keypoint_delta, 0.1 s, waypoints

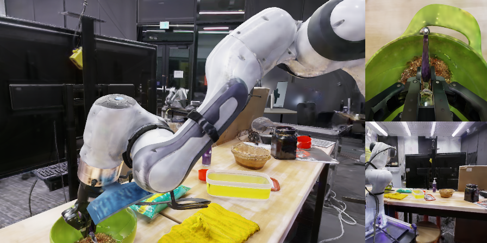R -216 361 492, -26 94 22, 64 0 77, 14. Camera 420, 1 18 98, 100 -3 0

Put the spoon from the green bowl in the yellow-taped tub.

R500480500509500511491500489
